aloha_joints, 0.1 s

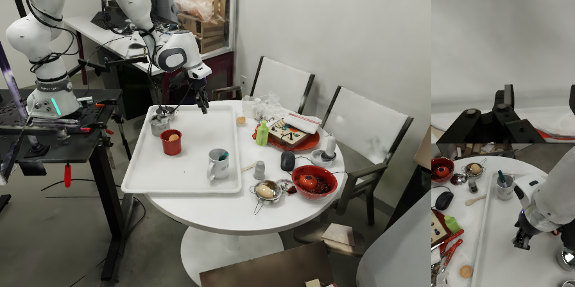R joints -8 34 5 -121 -30 169 33, 625 -2 151, 25 -5 -97, 14 99 -2, 52. Camera 644 -1200 828, 2 81 -59, 100 -2 0
[-0.135, 0.602, 0.084, -2.114, -0.528, 2.953, 0.580, 0.59]

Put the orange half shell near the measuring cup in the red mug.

[-0.122, 0.710, 0.120, -1.956, -0.481, 2.900, 0.518, 0.59]
